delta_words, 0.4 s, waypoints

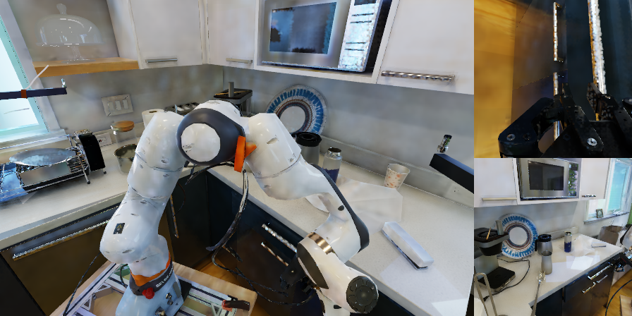R 247 705 494, -2 74 67, 66 -50 57, 28. Camera 626, 0 47 88, 100 0 0

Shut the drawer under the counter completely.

R right 34 down 14 away 12 tipaway 2 tipright 4 close 1
